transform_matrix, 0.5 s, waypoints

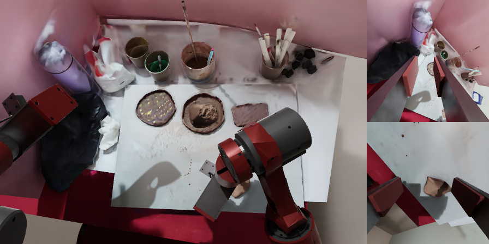R 355 -181 68, 0 1 -100, 87 -50 0, 76. L 448 122 268, 66 5 -75, 50 -78 39, 23. Camera 283 -163 731, 30 12 -95, 7 -99 -10
right matrix: 0.497 0.868 0.005 0.355 0.868 -0.497 0.013 -0.181 0.013 -0.002 -1.000 0.068; gripper: 0.076
left matrix: 0.562 0.496 0.661 0.448 0.628 -0.777 0.049 0.122 0.538 0.388 -0.748 0.268; gripper: 0.023

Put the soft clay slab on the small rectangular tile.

right matrix: 0.466 0.885 0.000 0.364 0.885 -0.466 0.013 -0.214 0.012 -0.006 -1.000 0.066
left matrix: 0.561 0.497 0.662 0.448 0.629 -0.776 0.050 0.122 0.538 0.388 -0.748 0.268; gripper: 0.022
